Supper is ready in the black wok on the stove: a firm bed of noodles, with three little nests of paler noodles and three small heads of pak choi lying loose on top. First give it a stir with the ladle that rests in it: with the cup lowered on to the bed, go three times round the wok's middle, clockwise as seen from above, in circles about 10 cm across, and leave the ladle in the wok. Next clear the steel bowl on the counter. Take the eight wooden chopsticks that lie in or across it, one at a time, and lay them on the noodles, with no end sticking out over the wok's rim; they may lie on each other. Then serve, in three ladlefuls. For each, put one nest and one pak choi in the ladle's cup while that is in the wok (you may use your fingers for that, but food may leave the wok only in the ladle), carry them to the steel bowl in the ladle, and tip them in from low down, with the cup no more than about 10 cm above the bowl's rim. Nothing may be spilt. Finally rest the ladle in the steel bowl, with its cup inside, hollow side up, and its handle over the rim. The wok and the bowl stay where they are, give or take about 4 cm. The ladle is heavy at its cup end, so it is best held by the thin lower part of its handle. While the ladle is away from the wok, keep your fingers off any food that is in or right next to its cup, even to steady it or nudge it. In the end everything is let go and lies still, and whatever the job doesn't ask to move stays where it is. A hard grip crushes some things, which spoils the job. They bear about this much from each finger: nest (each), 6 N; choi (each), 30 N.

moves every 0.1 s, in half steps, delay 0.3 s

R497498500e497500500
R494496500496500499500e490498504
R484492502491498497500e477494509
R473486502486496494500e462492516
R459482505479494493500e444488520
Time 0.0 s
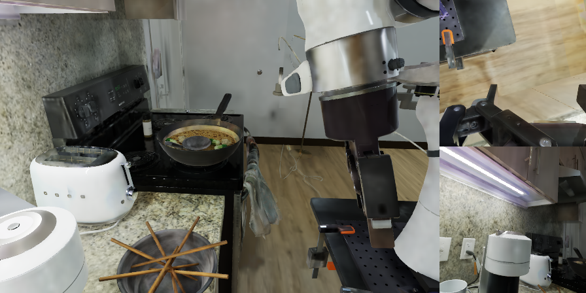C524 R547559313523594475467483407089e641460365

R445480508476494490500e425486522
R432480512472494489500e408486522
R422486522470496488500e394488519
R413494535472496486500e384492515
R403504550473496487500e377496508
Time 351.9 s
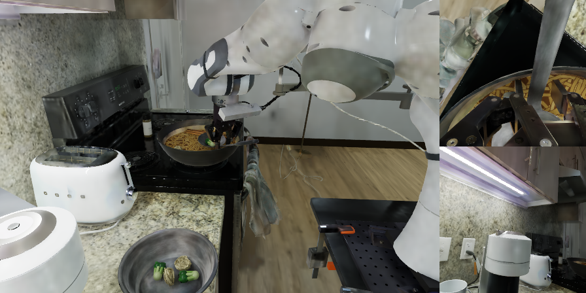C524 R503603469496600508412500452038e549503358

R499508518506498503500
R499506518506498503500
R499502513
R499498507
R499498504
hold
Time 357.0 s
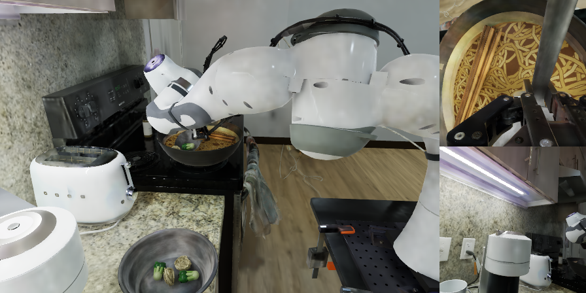C524 R488593474536579550498554416019e543523351

R487494473504506496490
R488494475506506494490
R489496477504506496490
R486498477503504497490
R489502480496504501490
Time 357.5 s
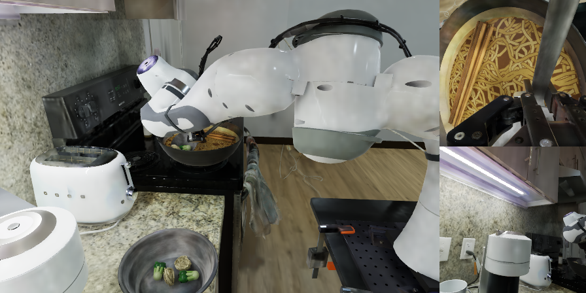C524 R486593470537578550497555416019e543523350

R489506483490502504490
R493514487476502513490
R494522492465502521490
R497528494454502527490
R500530494447502532490
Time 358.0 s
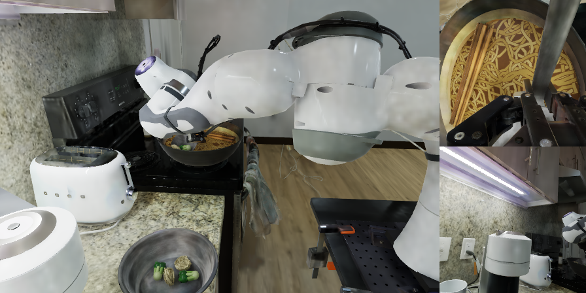C524 R486593470537578550496555417019e543523350

R500530494445500533490
R501530493445500533490
R503518491445500533490
R504508490447500532490
R504498490447500532490
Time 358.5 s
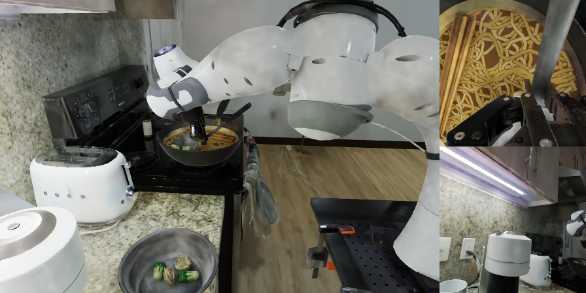C524 R487597472525592531489534407019e544516359

R504488490447500532490
R501478493448500533490
R499470499449500532490
R494466500458498529490
R493466499465498524490
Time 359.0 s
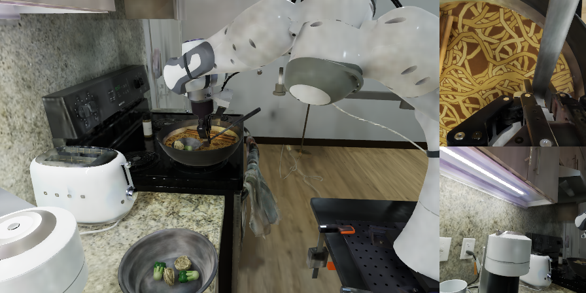C524 R489600474506600500485501401019e548506374

R489458494479514513490
R484452487487530502490
R483444483496544493490
R484440482497552489490
R493438485500556486490
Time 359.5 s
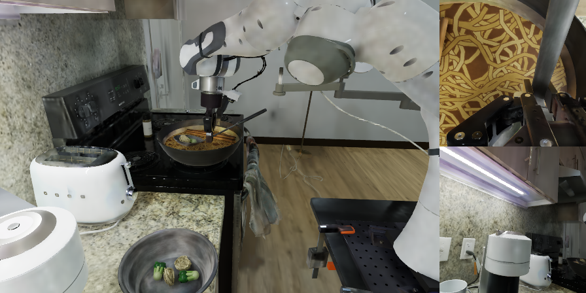C524 R490597476495598483484483403019e551503385

R500440489501558484490
R506440491503558483490
R508442491504558482490
R510442493506558483490
R508442494506558483490
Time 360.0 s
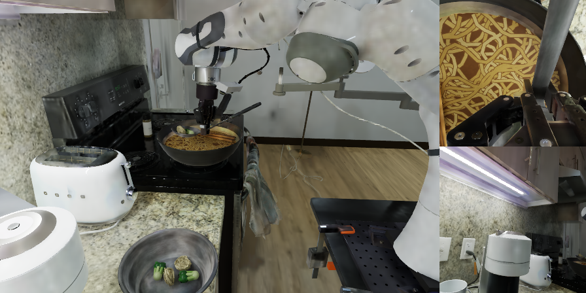C524 R487589474494599486454485413019e551501382

R508444494506558483490
R510444496507558482490
R511448497508556483490
R510452499508552483490
R511466500506538486490
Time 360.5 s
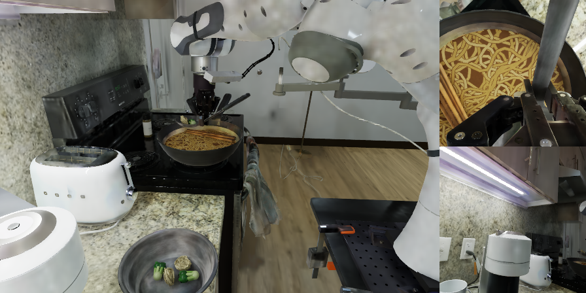C524 R486580473497600491426492433019e551499378

R513480501504524487490
R514490506504514490490
R514494506503508491490
R514494506503506491490
R513494504503506491490
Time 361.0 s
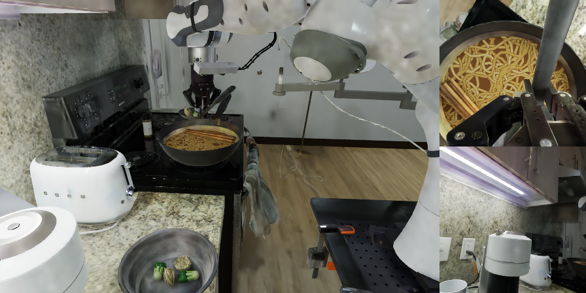C524 R485574472499600494412496452019e551499375

R511494503501504493490
R507494501500502494490
R503496500
hold
hold
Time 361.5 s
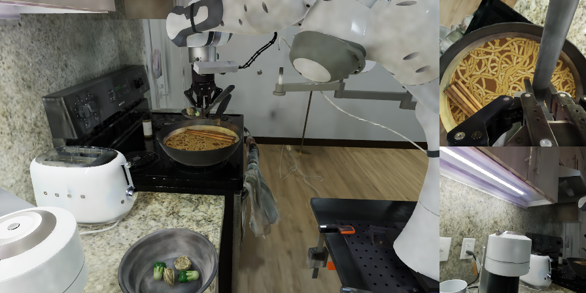C524 R487573472502600495411499455019e551499375

hold
hold
hold
hold
hold
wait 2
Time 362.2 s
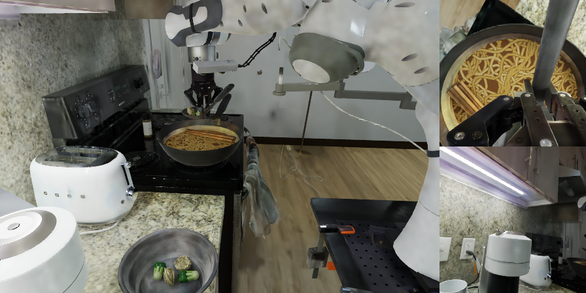C524 R487573472503600495411500455019e551499375

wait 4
R496504470
R494508441
R494508412
R496510395
R501506388
R505506392501502504490
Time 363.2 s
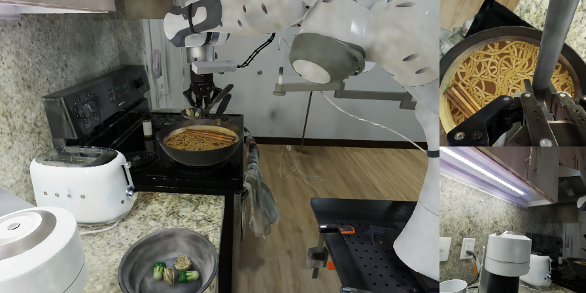C524 R486574468504600494411501454019e551499372

R508504395500502506490
R509504397499502507490
R510504398499504507490
R510504398499504507490
R510504395499504507490
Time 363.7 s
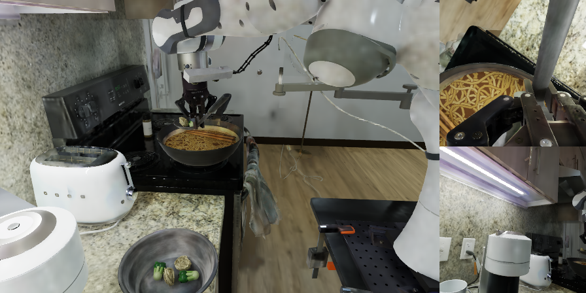C524 R483576448506600495412503452019e553497357

R509504397499504507490
R509504397499504507490
R508504398499504507490
R509504400497504509490
R508506401497504509490
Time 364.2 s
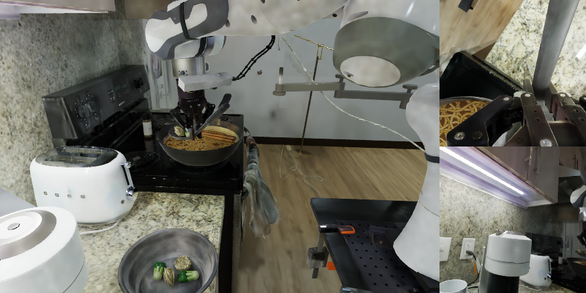C524 R482578430507600495413503451019e557494344

R506506400497504509490
R503506400496504510490
R503506400496506510490
R503508400496506510490
R503510402496506510490
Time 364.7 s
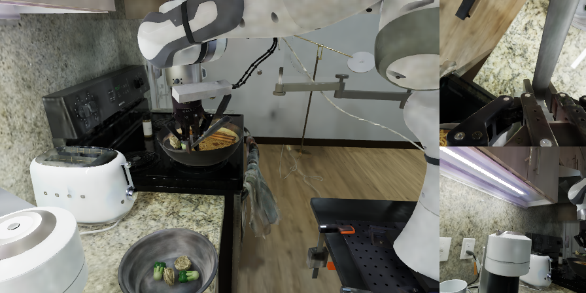C524 R482579411507600496414504450019e563493333

R505516404497504509490
R503520405497504509490
R504524408497504509490
R502532412497504509490
R502540415497504509490
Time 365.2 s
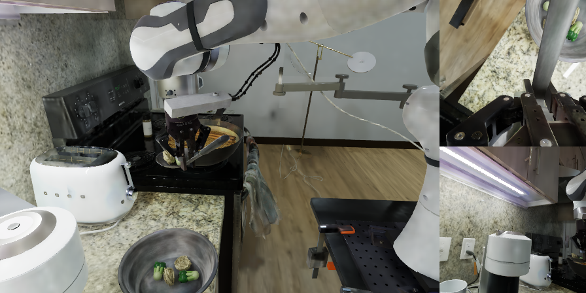C524 R481582392507600495414504449019e570493324

R502544418499504507490
R502546421500504506490
R501548422501506507490
R499548424501506507490
R499548424501504507490
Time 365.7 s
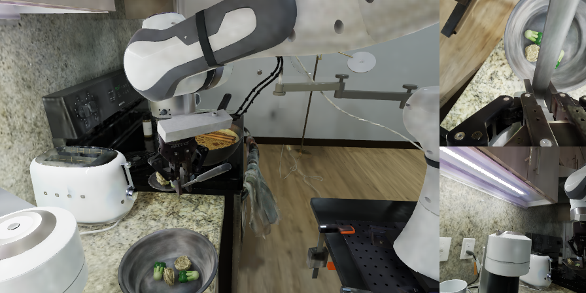C524 R480588374506600493415502448019e575493317

R501548425501504507490
R499546426501504507490
R499544426500506508490
R499544426499506510490
R498540431497506509490
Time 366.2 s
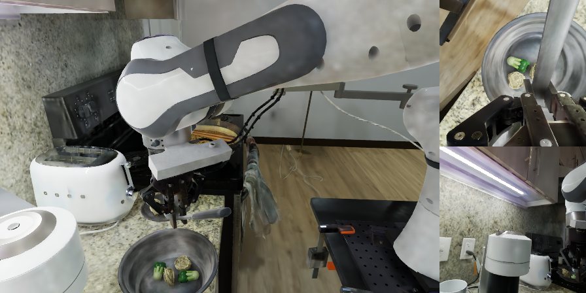C524 R479597357506600492415501447019e578496312

R500528455497506509490
R498522465497506509490
R497518472497506509490
R497516472496506510490
R497514475497506509490
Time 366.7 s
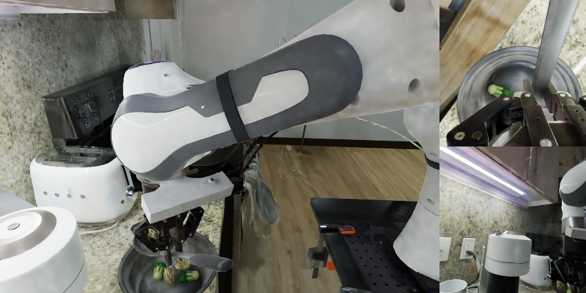C524 R478604344505599490415499447019e581499308

R497512477499506510490
R497510483500506508490
R498508487500508508490
R499508490499508507490
R499508490499506507490
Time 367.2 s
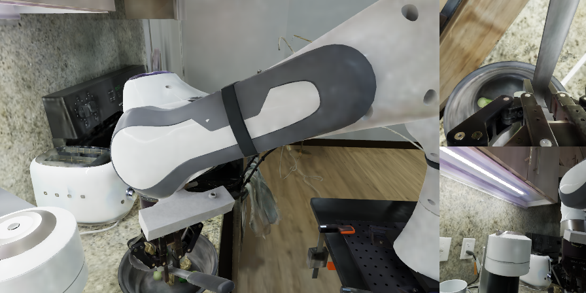C524 R478607337503599487416496447019e582499307

R499510493499506507490
R497506497500506508490
R499504501501506507490
R499502504501506507490
R499500507501506507490
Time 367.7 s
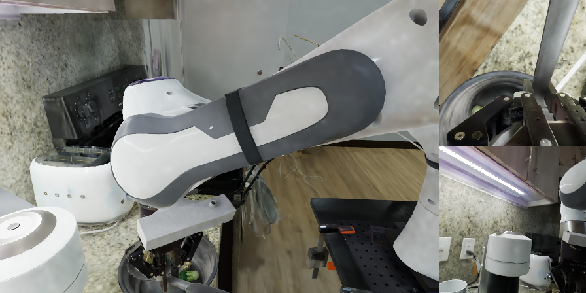C524 R478608334502599486415494447019e582500306

R500500508501506507490
R500502508501506507490
R503502508501506504490
R507502507
R506500506
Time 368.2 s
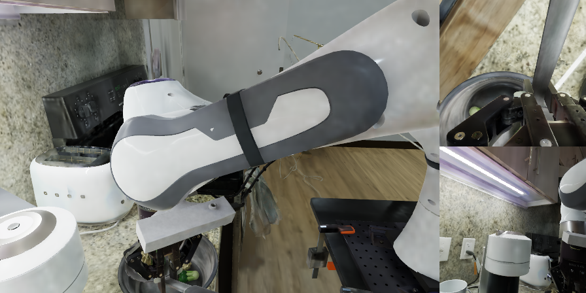C524 R477608334500599486415493448019e583500306

R503496503
R501496501
R499496501
hold
hold
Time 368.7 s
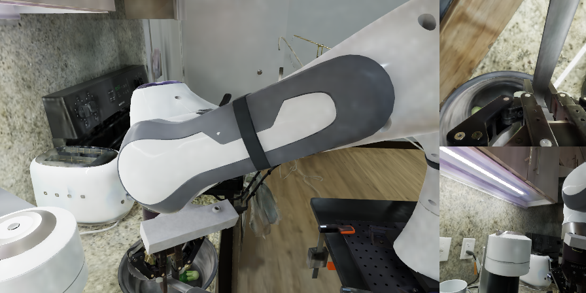C524 R478609334499599487414492450019e584500305

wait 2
R501498499486498509490
R500496500472498517490
R501494501461498526490
R507490501452496529490
R508484497448496530490
